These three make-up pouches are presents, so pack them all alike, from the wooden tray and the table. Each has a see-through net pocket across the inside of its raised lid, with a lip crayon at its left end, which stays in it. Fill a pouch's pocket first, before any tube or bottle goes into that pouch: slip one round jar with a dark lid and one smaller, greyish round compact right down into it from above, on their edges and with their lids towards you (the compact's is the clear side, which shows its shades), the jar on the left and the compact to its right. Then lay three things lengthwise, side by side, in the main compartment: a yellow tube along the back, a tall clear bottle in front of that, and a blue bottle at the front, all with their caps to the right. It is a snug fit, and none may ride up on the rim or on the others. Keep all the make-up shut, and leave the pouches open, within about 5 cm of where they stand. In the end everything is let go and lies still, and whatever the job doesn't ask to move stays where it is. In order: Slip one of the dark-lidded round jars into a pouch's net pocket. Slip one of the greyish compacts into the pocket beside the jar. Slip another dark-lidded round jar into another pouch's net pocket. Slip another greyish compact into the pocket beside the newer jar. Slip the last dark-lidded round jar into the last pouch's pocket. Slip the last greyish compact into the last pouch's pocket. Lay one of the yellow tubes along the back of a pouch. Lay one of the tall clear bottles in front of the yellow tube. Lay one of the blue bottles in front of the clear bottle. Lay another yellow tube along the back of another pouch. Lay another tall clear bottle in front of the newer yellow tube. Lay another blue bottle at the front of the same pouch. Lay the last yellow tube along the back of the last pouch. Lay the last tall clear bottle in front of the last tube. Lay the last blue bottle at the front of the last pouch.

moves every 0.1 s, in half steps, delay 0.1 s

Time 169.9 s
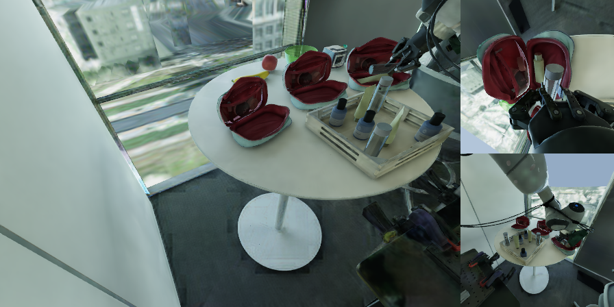C545 R649611465469587538498539408035e660493343

R502520524507496505490
R503522521507496505490
R502520520507498505490
R502516520505498504490
R502512520505498504490
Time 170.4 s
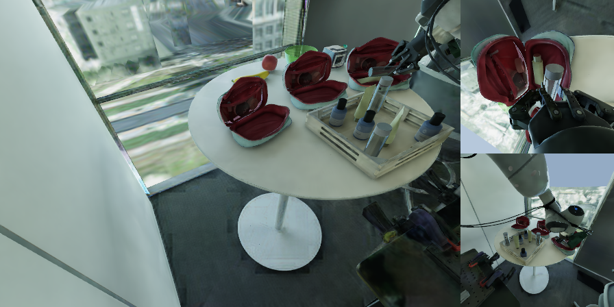C545 R649614465468587538497540408035e661495343

R500508521505496504490
R501506522506496503490
R501506522506496503490
R503506521504498502490
R501506518
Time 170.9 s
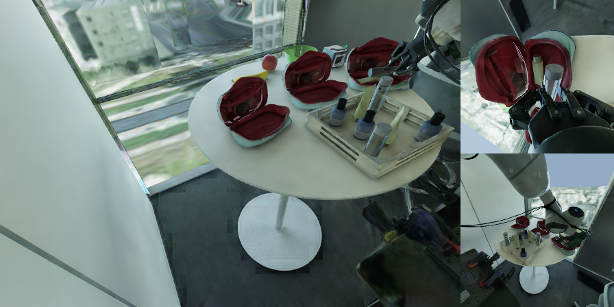C545 R649614466467586539498541409035e662496344

R501504513
R500502507
hold
R496498498
R495498496
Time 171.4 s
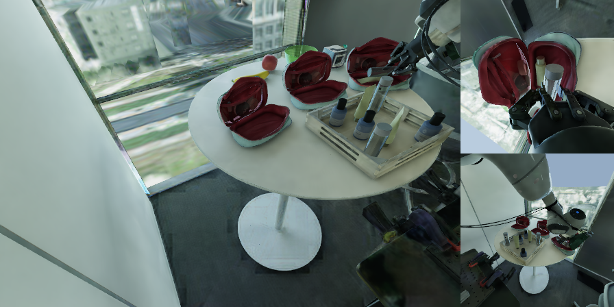C545 R650615468467585541497542409035e662498345

R494498494
R497498495
R501498495
R503498494
R504498495
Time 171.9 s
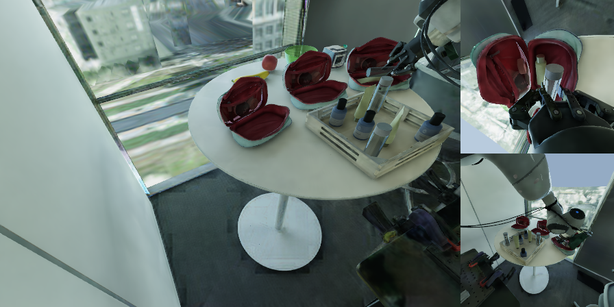C545 R649615468466585540498542409035e662498345

R502496496
R502496496
R501496497
R501496497
R498496497
R498498497
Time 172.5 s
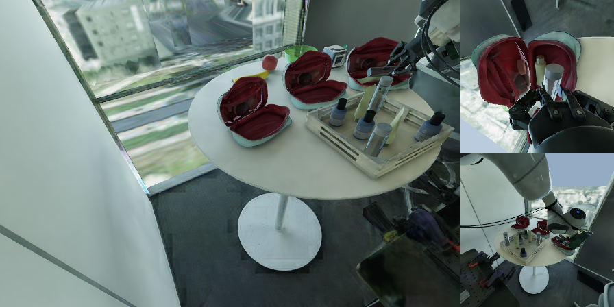C545 R650615468467585540498542409035e662498345

hold
R500502496
R500502496
R500502496
R501510502
R501518509
R501532513
R499546519502500499490
